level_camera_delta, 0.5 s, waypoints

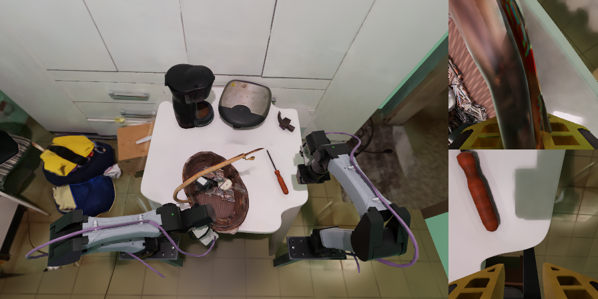R 318 849 346, -1 100 7, 100 0 7, 25. L -76 901 223, 25 90 36, -68 43 -59, 14. Camera 972, 1 87 49, 100 -1 0

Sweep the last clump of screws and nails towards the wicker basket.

R500500500500500500499 L499519560496496492486
